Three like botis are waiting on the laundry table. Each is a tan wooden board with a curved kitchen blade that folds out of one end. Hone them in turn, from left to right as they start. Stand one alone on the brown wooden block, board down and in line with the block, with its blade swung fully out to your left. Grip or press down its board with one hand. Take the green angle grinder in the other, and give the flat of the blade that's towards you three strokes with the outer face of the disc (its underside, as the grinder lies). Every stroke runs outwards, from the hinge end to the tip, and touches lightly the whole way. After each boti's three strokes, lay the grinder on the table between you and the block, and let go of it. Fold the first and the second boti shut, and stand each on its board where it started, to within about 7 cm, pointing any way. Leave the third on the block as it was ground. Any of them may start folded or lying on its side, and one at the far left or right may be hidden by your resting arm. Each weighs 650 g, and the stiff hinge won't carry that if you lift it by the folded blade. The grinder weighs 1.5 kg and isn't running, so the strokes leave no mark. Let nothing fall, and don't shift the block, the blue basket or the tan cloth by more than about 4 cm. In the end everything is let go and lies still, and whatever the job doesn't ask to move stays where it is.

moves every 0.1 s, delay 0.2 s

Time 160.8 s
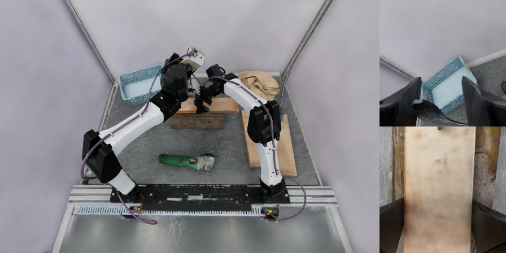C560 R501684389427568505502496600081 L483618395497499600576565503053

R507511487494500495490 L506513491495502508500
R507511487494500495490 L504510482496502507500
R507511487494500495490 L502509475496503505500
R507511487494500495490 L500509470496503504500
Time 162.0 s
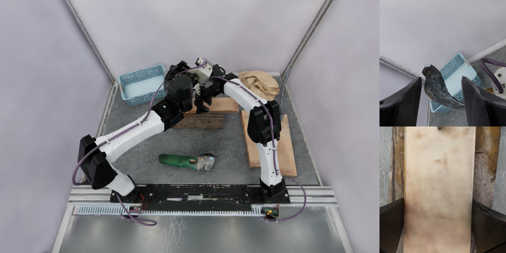C560 R501684389427568505502495600081 L484618384500500600572569500053

R507511487494500495490 L496508488497501502500
R507511487494500495490 L496509491497500502500
R507511487494500495490 L497511493496500502500
R507511487494500495490 L497511493496500502500
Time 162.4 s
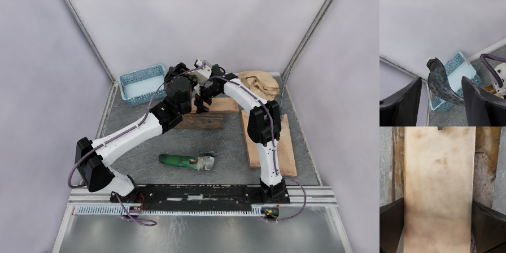C560 R501684389427568505502495600081 L484617382500499600573568500053

R507512487493500495490 L498511493496501503500
R507511487493500495490 L498509494497501503500
R507511487494500495490 L498505496
R507511487494500495490 L499501498
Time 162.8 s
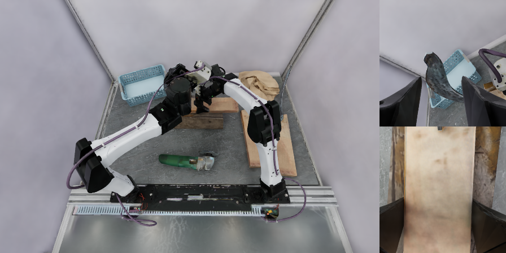C560 R501684389427568505502495600081 L483619380500502600571570498053

R507512487493500495490
R507512487493500495490
R507511487493500495490
R507512487493500495490
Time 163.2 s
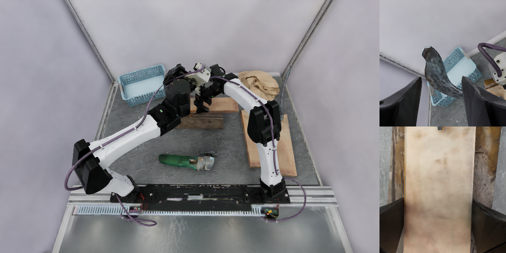C560 R501684389427568505502495600081 L483620380501503600571570498053

R507512487493500495490
R507511487493500495490 L493505499498497492534
R507511487493500495490 L484510497495494485534
R507511487493500495490 L477514495493492479525
R507512487493500495490 L471516494492489476500
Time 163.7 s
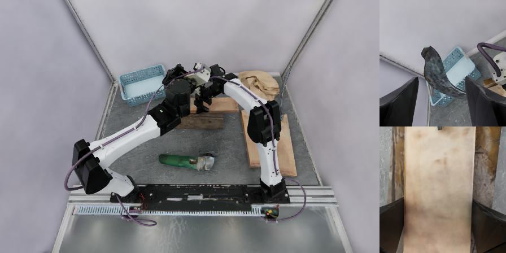C560 R501684389427568505502495600081 L482621380500504600574567497085

R507511487493500495490 L467517495492487474500
R507511487493500495490 L466519495491486474500
R507511487493501495490 L467520495491486474500
R507511487493501495490 L468519494491486474500
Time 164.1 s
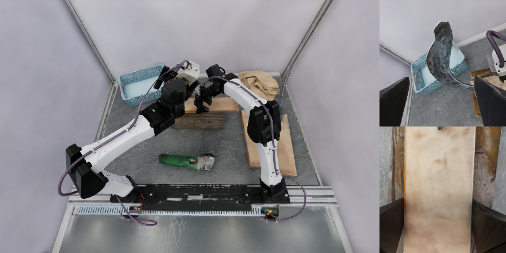C560 R501684389427568505502495600081 L475625377494514599587549499086

R507511487493501495490 L470516493492486473500
R507512487493501495490 L472514492492487473500
R507512487493501495490 L475511491493487472500
R507512487493501495490 L476510491493487472500
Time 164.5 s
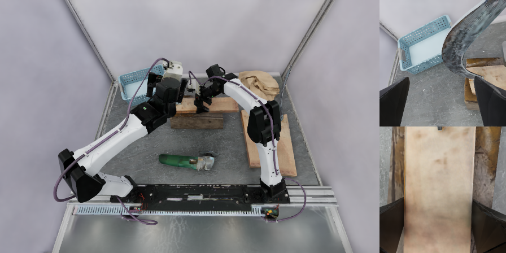C560 R501684389427568505502495600081 L466632375486526595596528507086

R507512487493501495490 L477510491493486473500
R507512487493501495490 L477511490492486473500
R507507487493501495490 L478511490492486474500
R507502487493501495490 L479511489491486474500
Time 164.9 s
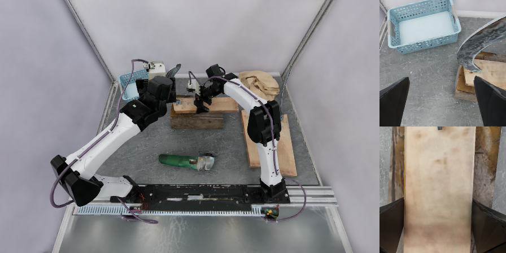C560 R501684389427568505501495600081 L458637372481540590598503520086

R507502487493501495490 L486506492494490480500
R507495487493501495490 L488504492495490482500
R507490487493501495490 L490504493495491484500
R507486487494501495490 L488503494495491484500
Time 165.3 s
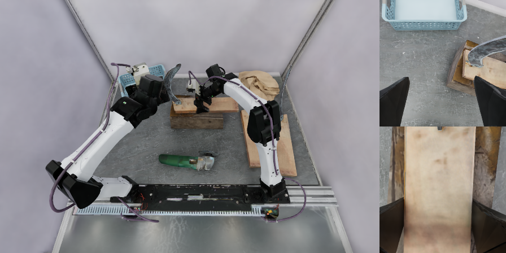C560 R501685389428569504502496600081 L454641369480550584594486530086

R507486486495500496490 L490499497497493488500
R507483487495500497490 L492498497498494490500
R507480487495500498490 L494496497498494491500
R507477487495500498490 L492497498498493490500
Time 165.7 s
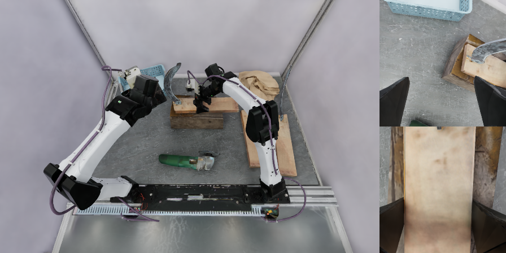C560 R501685389429571504502497600081 L451643368481556580591479537086

R507474487496500499490 L490497498498493490500
R507471487496500499490 L490497498498493490500
R506470488497500500490 L492496498498495492500
R505470489497501501490 L494495500499496495500
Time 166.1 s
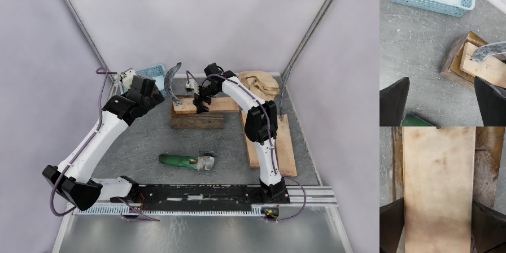C560 R501685388432573502501499600081 L450644366481561577586472543086

R504470490498501502490 L496494501500498497500
R503470491498501503490 L497492503
R503470491498501503490 L496492503
R503470491498501503490 L496492504
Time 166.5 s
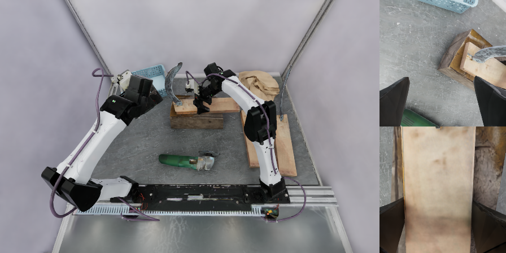C560 R502685388433574501501500600081 L449645365482563576584470545086

R501471492499502503490 L496493503
R499471495500502505490 L497496503
R496473499501502506490
R496473500502502506490 L499502501
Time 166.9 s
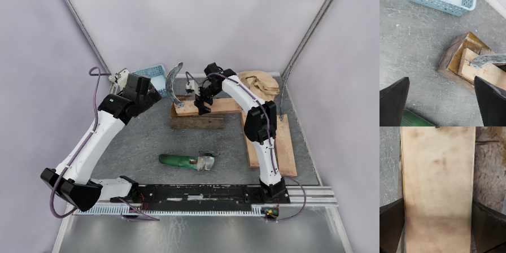C560 R504685386435576498500503600081 L448642366482562577583468545086

R494474501503501506490 L500502501
R492476504505500507490 L501502501
R490478509507499508490 L501502501
R489480512508499508490 L501502501
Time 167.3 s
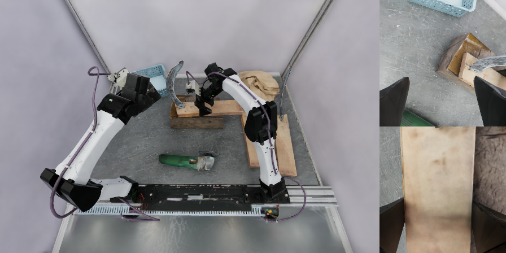C560 R505683382437577495503509600081 L448642366482562576583468546086

R489485511508498507490
R490490511507498506490
R492495509505499504490
R495498506503499503490
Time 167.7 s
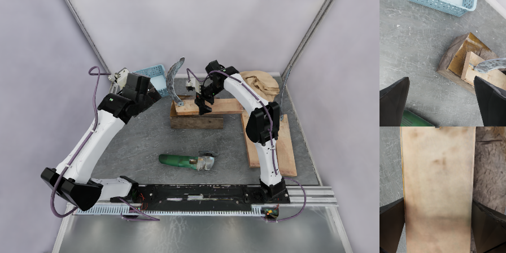C560 R503679384433574499503504600081 L448643366482562576583468546086

R497500504
R499501502
R500502501
R501502500
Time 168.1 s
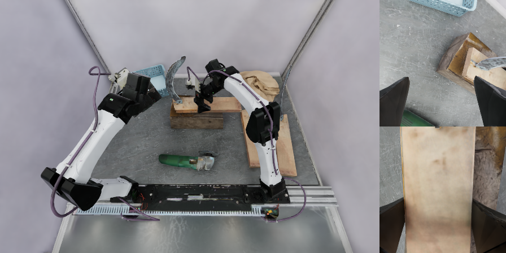C560 R502678385431573500502502600081 L448643366482562576583468546086

R501503500
R501503500
R501503500
R501503500
R501503500
R501502500
R501502500
R496500502499508498490
R490497504499515497490
R486496506499522497490
R485495507500527496490
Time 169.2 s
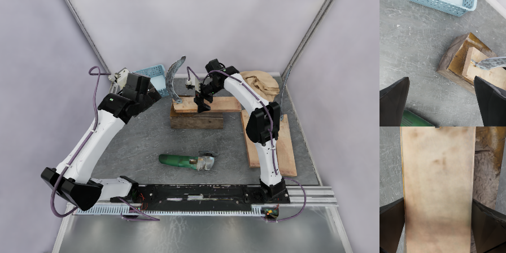C560 R501677386431572503507502600081 L448643366482562576583468546086

R485496506500529496490
R487497507500531496490
R489498510501533496490
R491500512502534496490
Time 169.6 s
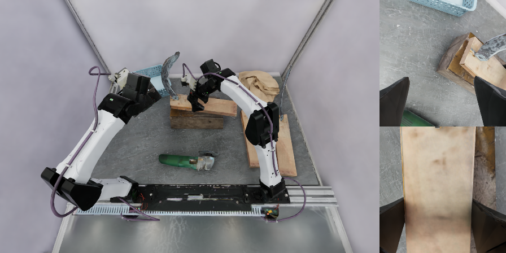C560 R496676386434574513524504597081 L448643366482562576583468546086

R493500512503535496490
R493498513505535497490
R493497513506536498490
R493495514508536499490
